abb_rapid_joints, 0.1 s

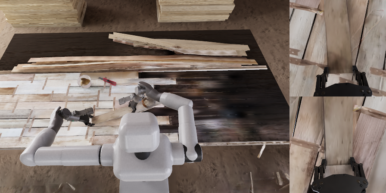R joints 76 7 -97 -61 25 26 59, 424 94 15, -13 35 -93, 94 34 0, 62. L joints -2 90 32 -92 -36 -1 -56, 330 391 22, 16 -50 -85, -95 -30 0, 61. Camera -151 -12 1224, 50 -1 -87, -2 -100 0
T_ROB_R: MoveAbsJ [75.7,7.2,-97.4,-61.3,25.3,26.4,59.2], vmax, fine, tool0;
T_ROB_R: g_MoveTo 62.3;
T_ROB_L: MoveAbsJ [-1.9,90.5,31.5,-91.5,-36.4,-0.8,-55.6], vmax, fine, tool0;
T_ROB_L: g_MoveTo 61.3;

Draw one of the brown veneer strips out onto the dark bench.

T_ROB_R: MoveAbsJ [75.8,7.5,-97.9,-60.8,24.9,26.7,59.2], vmax, fine, tool0;
T_ROB_R: g_MoveTo 60.8;
T_ROB_L: MoveAbsJ [-0.9,92.2,32.8,-89.3,-37.1,-3.0,-55.2], vmax, fine, tool0;
T_ROB_L: g_MoveTo 34.9;
